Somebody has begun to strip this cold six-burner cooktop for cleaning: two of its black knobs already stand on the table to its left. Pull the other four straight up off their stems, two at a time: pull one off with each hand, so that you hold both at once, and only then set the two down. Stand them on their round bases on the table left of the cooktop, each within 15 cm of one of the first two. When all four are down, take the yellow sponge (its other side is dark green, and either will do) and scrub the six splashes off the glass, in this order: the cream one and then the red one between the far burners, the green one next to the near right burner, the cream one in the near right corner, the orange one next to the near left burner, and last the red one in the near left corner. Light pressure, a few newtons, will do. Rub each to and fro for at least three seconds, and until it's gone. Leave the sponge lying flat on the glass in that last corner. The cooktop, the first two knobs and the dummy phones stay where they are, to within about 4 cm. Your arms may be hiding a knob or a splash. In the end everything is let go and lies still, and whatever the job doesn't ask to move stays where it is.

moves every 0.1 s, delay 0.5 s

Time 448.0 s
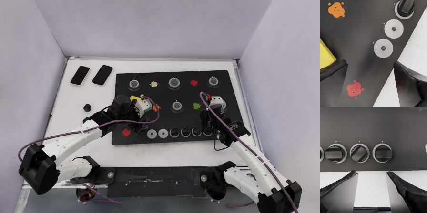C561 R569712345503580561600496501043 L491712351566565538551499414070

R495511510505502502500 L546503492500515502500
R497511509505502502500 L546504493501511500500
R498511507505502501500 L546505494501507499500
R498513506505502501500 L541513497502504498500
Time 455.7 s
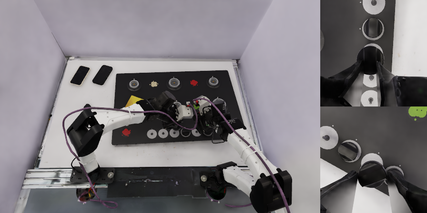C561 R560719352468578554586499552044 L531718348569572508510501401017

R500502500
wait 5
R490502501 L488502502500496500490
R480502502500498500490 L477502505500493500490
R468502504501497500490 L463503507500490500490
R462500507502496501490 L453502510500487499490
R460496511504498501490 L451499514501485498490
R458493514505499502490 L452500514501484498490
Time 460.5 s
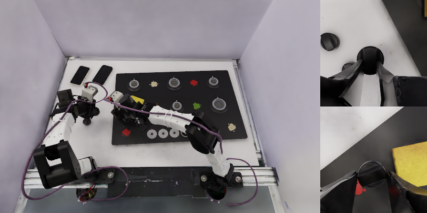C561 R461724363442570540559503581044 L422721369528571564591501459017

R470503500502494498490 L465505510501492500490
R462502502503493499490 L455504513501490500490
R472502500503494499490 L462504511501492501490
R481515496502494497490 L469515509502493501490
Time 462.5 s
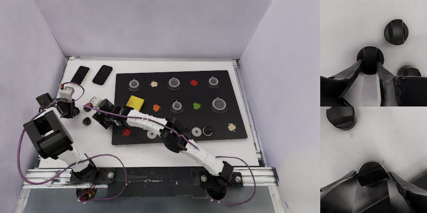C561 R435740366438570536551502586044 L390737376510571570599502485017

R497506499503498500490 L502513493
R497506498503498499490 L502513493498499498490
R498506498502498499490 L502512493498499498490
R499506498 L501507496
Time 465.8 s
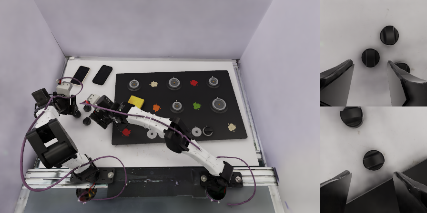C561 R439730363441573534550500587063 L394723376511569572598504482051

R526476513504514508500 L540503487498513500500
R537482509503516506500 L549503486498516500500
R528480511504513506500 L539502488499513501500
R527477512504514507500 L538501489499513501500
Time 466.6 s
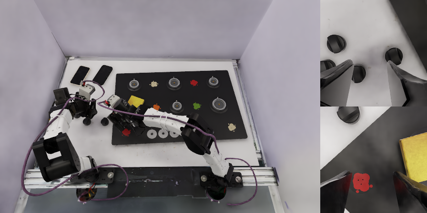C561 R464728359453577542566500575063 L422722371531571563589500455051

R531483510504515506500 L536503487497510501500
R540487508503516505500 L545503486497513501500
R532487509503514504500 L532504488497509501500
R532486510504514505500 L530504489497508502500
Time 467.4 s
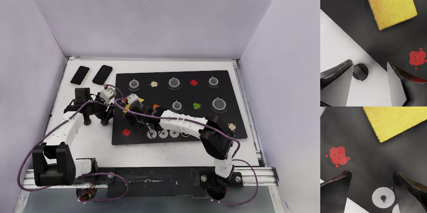C561 R485724358462578550580500560063 L447720368549569553573501431051

R539494504502514501500 L531500497500508502500
R547497503501516500500 L540499497500511503500
R539497504501514500500 L533497500501509502500
R540497504501514500500 L532494504503508502500
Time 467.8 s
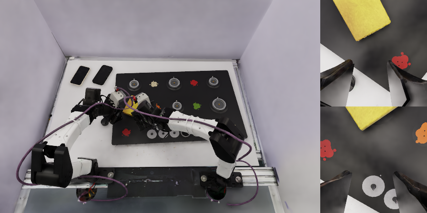C561 R493723357466577553585501553063 L457720365555570546565500424051

R541498503501514500500 L533494504503508501500
R550501501500516499500 L542493502504510501500
R541499502501514499500 L535494503503508501500
R540499502501514499500 L535494503504508501500
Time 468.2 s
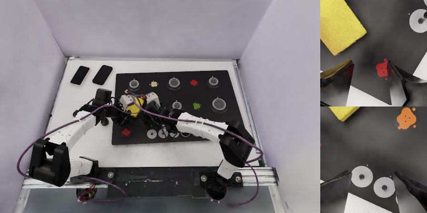C561 R505721357472577557590501543063 L470721360560572535553497415051

R542500501501514499500 L536494504504508501500
R551503499500515498500 L545494502504511501500
R542502501501513498500 L536495502503509501500
R541501501501513498500 L535495503503508501500
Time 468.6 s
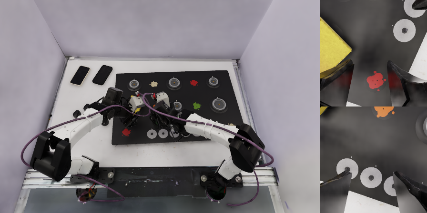C561 R514720356477578558594501535063 L479721358563572529544497410051

R541503500501513498500 L537494502504509500500
R550505498500515497500 L546494499504512500500
R542504499500513498500 L536496499503509501500
R540502499501511498500 L536496500503507500500
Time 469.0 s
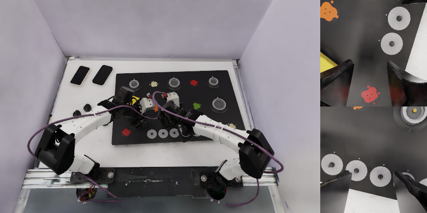C561 R526719355485579560597501524063 L492720356567572520531498405051

R542504499500509498500 L538495499503506500500
R549506497500509497500 L546495497503508500500
R539505497500507498500 L537497498503506501500
R536504496500503498500 L536498499502502501500
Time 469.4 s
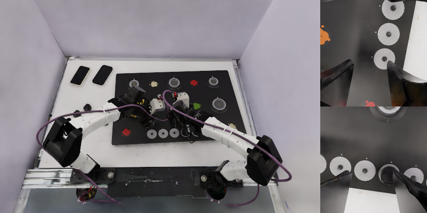C561 R537718354491579560599500514063 L503719355568572513521498402051

R536506495 L537498499
R544508494 L546496498502499501500
R535507495 L537498498
R531508494499497498500 L536499499503498501500
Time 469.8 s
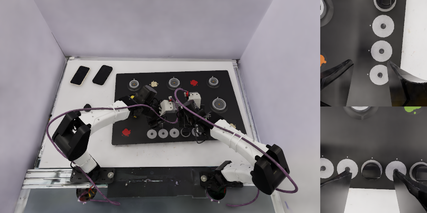C561 R549718354498579561600500503063 L515718353570571507511498401051

R530511495498496498500 L537499500503497501500
R537514494498496498500 L546498500503497500500
R535523495499497498500 L546510498503497500500
R525531495500495498500 L538522498502497501500
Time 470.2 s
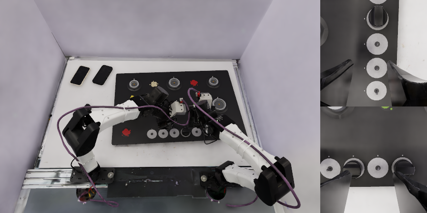C561 R561717353501579562600501498063 L526718351570571504507498400051

R513531497500494499500 L527523501502496501500
R505528503502494500500 L519523505503496500500
R501521509505496500500 L515517507504496498500
R498520510505497500500 L512514507505497497500
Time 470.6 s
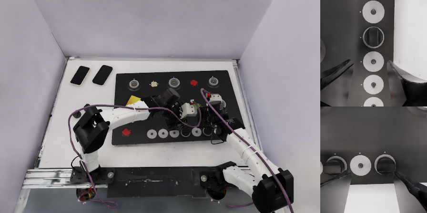C561 R572718352502579561600500496063 L537718349570571504506499400051

R499519509504498500500 L509517505504498498500
R499517509504498500500 L505521502503498500500
R499514508504499500500 L504521501503498500500
R500514507504499500500 L504519501503498500500
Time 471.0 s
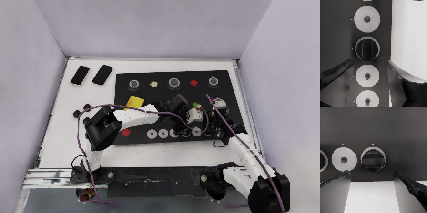C561 R577727349501582557600499499063 L543726348567574503508497400051

R500513506503499500500 L504516501503499500500
R501513506503499500500 L505515501503499500500
R500513505 L504516500
R501511505 L503515500
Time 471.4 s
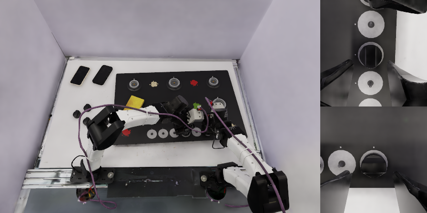C561 R577732349500581558600500501063 L545729349569572505508498400051

R501509504 L503513499
R501506504 L503510499
R501506503 L503508499
R501506503 L502508499
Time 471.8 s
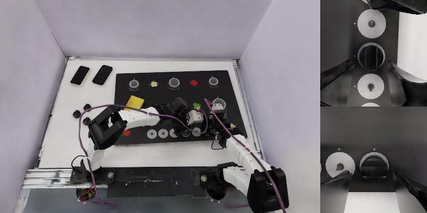C561 R576734350500581559600500501063 L545732349570571505509499400051

R501506502 L502508499
R501505502 L501508499
R501502503 L501506500
R501500503 L500502501
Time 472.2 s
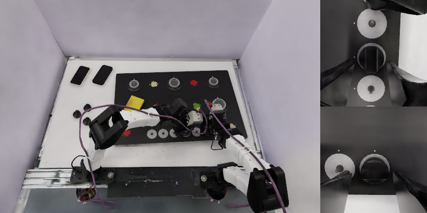C561 R576735350499580559600500501063 L545734349570571505509499400051

hold
hold
hold
hold
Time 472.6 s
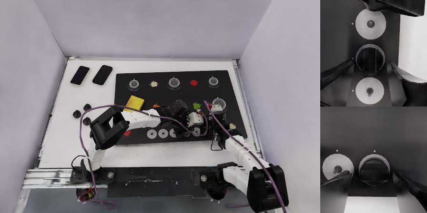C561 R577737350499580560600500502063 L546735349569572506509501400051

hold
hold
hold
hold
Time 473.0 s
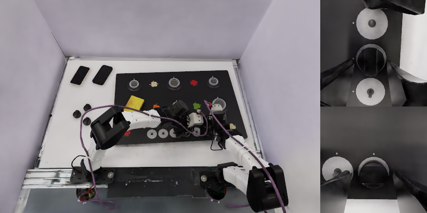C561 R577737351499579561600500502063 L546736349569572508510501400051

R500500499499500500460 L500499500500500500460
R500501499499500500460 L500499500500500500460
R500500499499500500460 L500499500500500500460
R499500499499500500460 L500499500500500500484
R499500499499500500460 L500499500500500500484
R499500499499500500460 L500499500500500500484
R499496499 L500495500
R499492499 L500491500
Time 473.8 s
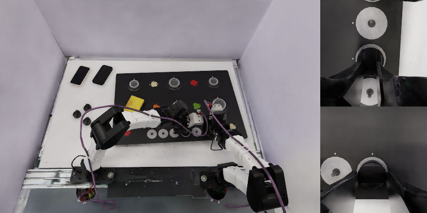C561 R577737351500579561600499501041 L546736349569572507510501400017

R500486499 L500485500
R500481499 L500479501
R500474499 L500471500
R499469499 L500464500
R500466499 L500457500
R500463501 L500452500
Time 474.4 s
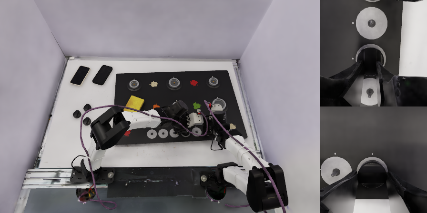C561 R577737351500579561600499501041 L546736349569572507510501400017

R500462502 L500451501
R499463502 L500454500
R499472502 L498465500
R500480501 L498474499
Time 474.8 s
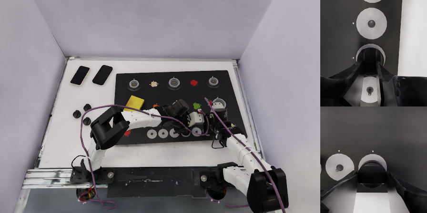C561 R577732351500581559600499502041 L546734349568573507510500400016

R500487501503501501490 L498481499
R500488503504501501490 L499482500
R499486505505501501490 L501481501
R499487506505501501490 L502481502502500497490
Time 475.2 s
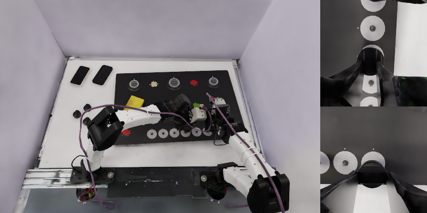C561 R577724351500581559600499502041 L546725349568573507510501400016

R499488506504501501490 L502481502502500497490
R500490505504501501490 L502485502501500497490
R500494504 L501492501
R500498501
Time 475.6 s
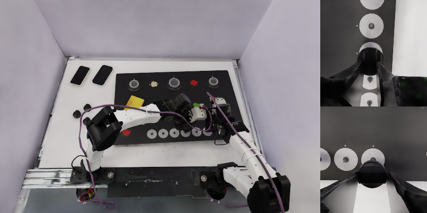C561 R577723350500582557600499502041 L545723349567574506510500400016

L499505500
L499505500
L499505500
L500505499
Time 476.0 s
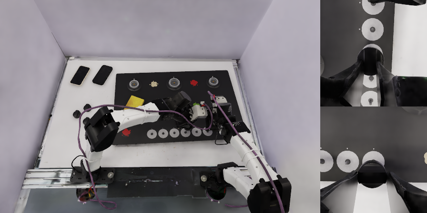C561 R577720351499580560600499502041 L546718349569572508510501400016

L500504499
L500504498
L500504499
L500504499
L500504499
L500504499
L500504500
L499504500
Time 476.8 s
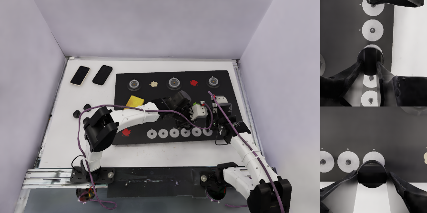C561 R577719351499580561600500502041 L546717349570571508510501400016

L499504500
L500504500
L500504500
R490502499499498499490 L487504500500497501490
R479502499499495499490 L475504501500494501490
R466502498499492500490 L461504501500490501490
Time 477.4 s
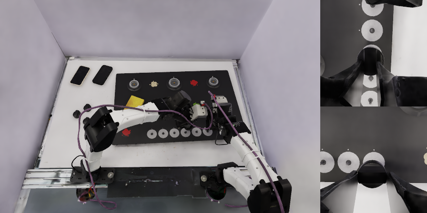C561 R577719351499579561600500502041 L546717349570571507509501400016

R459502498499491500490 L455491505503487498490
R458500500500492501490 L456477511506485494490
R457497502501493501490 L458474514508484493490
R457495504502494501490 L458479514507484494490
R456494504503493501490 L457486513506484496490
R467494505503496501490 L467490512505487497490
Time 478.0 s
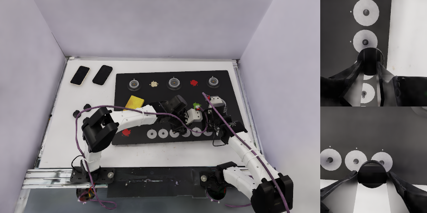C561 R570720350496580560600499509041 L538725346564577505513496401016

R467495504502496501490 L466490511506486497490
R465495505502495501490 L464489511506486497490
R457495503502493501490 L456491510506484497490
R465496503502494501490 L465489511506487497490
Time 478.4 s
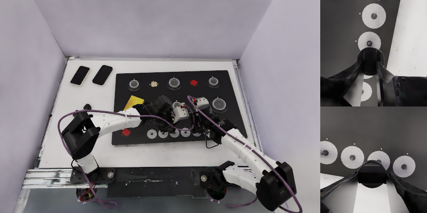C561 R556722349489581558598499520041 L523722347565575515526498403016

R465495503502494502490 L465490511506486497490
R464495503502494501490 L463492510505486498490
R457496503502492501490 L454497509504484499490
R463496502501493501490 L463494509504487499490
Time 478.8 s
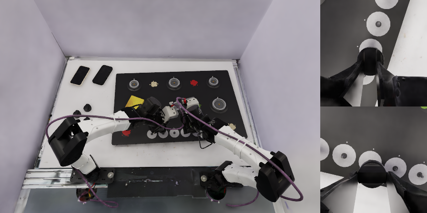C561 R546722350485580558596499527041 L511722347562575523536498407016

R464496502501493501490 L462495508504487500490
R463496502501493501490 L459498505503487501490
R455496500502490501490 L449503503501484502490
R463498500501492501490 L458502502501487502490
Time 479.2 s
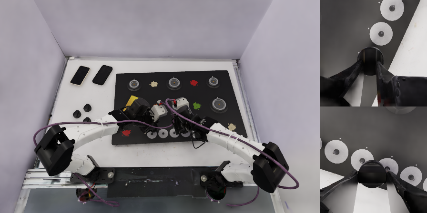C561 R537722350481580557594499534041 L502721348561574530545498411016

R463498500501492501490 L458501502501487502490
R462497501501491501490 L457503502501487502490
R454497500501489501490 L449506501500485503490
R462498499501490501490 L459504499501488502490
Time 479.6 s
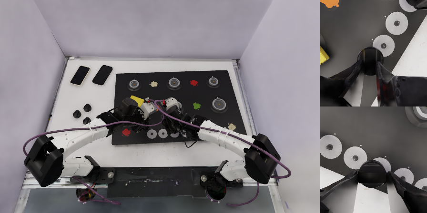C561 R524722350475580555590499543041 L489720350558571540557499418016

R462499498501489500490 L461503498501490502490
R460499497501488500490 L459505497500490502490
R452498496500486500490 L451506498499488503490
R461499495500488500490 L461505497500492503490
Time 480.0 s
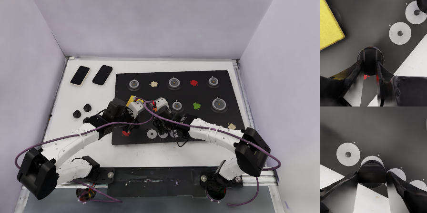C561 R515722350471579554587499548041 L478719351553571547567500425016

R462500495500488500490 L464505496500493503490
R462500495500487500490 L462507495499493503490
R454500495500486499490 L455508495499491502490
R462501494500487499490 L463506496500493502490
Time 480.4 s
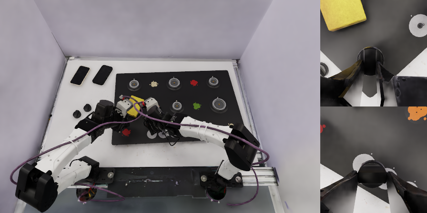C561 R502722351466578552583499556041 L463719352544571555579499438016

R463502492500487499490 L466506494500495502490
R464503491499486498490 L466506494500495502490
R457503493499485498490 L459506495500493502490
R465504492499487498490 L466506495500495502490
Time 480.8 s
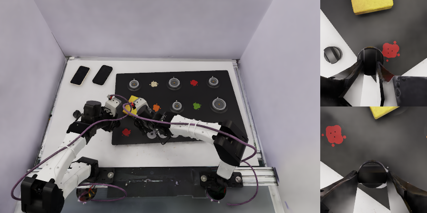C561 R492722351462578550579500562041 L453720352538571560585500447016

R467506490499487497490 L469506495499496502490
R468507489499486496490 L468506496499496502490
R459505490499485496490 L460506496499493501490
R468506490499487496490 L467503498500495502490
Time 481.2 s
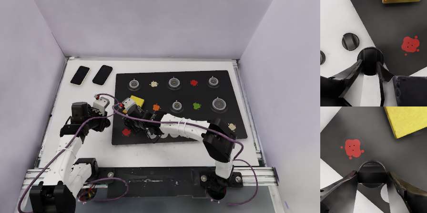C561 R478722351455576546572500569041 L438720353528571565592499461016

R470507488498487496490 L468500499501496502490
R470508487498486495490 L467497502502496502490
R462507489498485496490 L458495503503494502490
R470508489499487496490 L465494504503495503490
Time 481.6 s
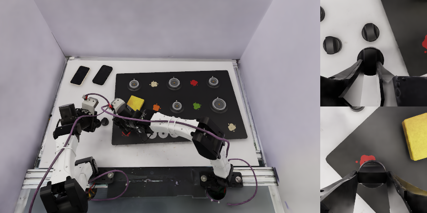C561 R466722351450576542565501576041 L426721352520571567596500471016

R472512486498487495490 L465494505504496504490
R473514486498487494490 L463493507504496505490
R464512488498486495490 L454493508505494504490
R475513488498487495490 L460492508504495505490
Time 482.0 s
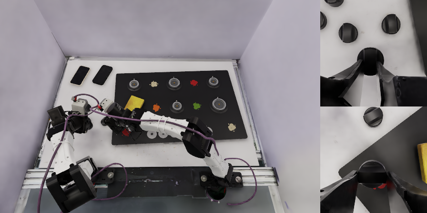C561 R454722351446575538558501581041 L414724350514573567598497482017

R485526485498488493490 L467503508505497505490
R494537485497490492490 L472512509505498506490
R494534488498491494490 L475515508505498505490
R495535489498493495490 L482522505503499504490
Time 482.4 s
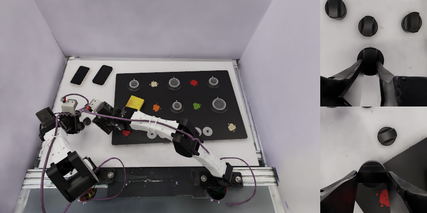C561 R442722351443574534552500586041 L404725350508574567600496492017

R499531489499494496490 L490522503503501504490
R498526491499494498490 L494520504503502505490
R498526491499495499490 L495518503503502504490
R498519492500495500490 L495514503503502504490
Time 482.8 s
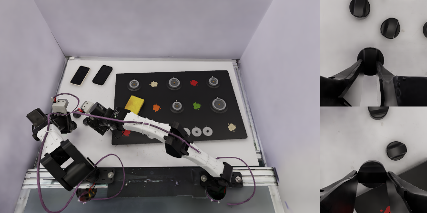C561 R435727351442575530546500589041 L394728351503573568600497500017

R496514493500495501490 L495511503503502504490
R496510493500495501490 L496509503503502504490
R495505493500495502490 L496509502503502504490
R496507493500495501490 L497509501502502503490
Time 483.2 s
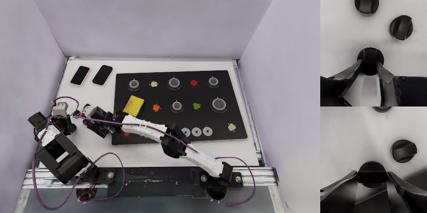C561 R435736350444578528544499590041 L392735351501574568600497502017

R499510492500495500490 L497510501502502503490
R499508492500495500490 L498508501502502503490
R498506492500495500490 L498505501502502503490
R499502492500496500490 L498502500502502503490
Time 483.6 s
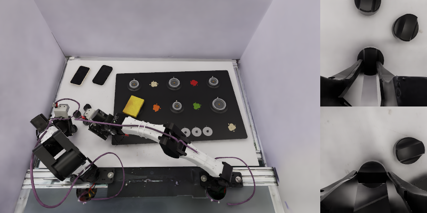C561 R435741350444578528544499590041 L391739351501573568600498502017

R500502492499496499490 L498500500502502503490
R500502492499496499490 L499501500501502502490
R501503491499495498490 L500501499501502502490
R501503492499496498490
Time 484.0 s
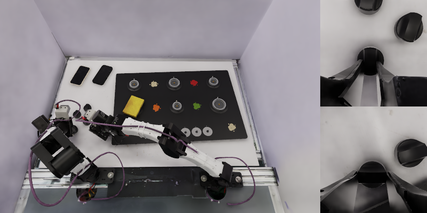C561 R434743350444578528544499590041 L391741351500573569600498502017

R501502492499496498490
R502502494
R503502497
R503502498
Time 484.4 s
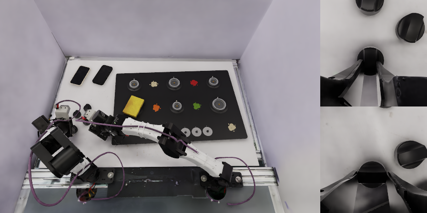C561 R434743350443577529544499590041 L390742352500572569600499501017

R503502498
R503502498
R503502498
R503502498
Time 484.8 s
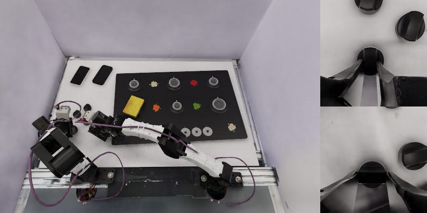C561 R433743349442577527541499591041 L391742351500572570600500500017

R503502498
R503502498
R502502499
R502502500
R502502500
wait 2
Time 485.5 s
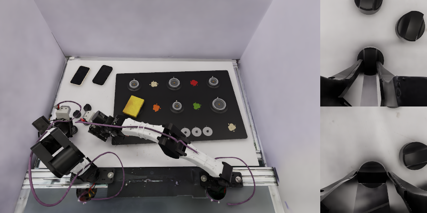C561 R433743348442577526540499592041 L391742351500572570600500500017

R500498501
R500495501
R500495501500501500520 L500500500500500500530
R498495502501501501520 L500500500500500499530
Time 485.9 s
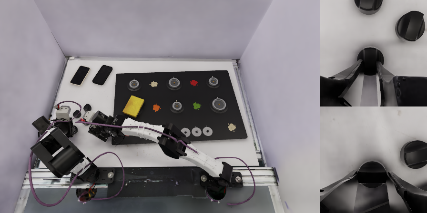C561 R434743348442578525539499592041 L391742351500572570600500500017

R496495503501501502520 L500500500500500499528
R493493504502501504500
R491491506502501506500
R489490507503501507500
R489490507503501506500
R490479506502501506500 L500490500
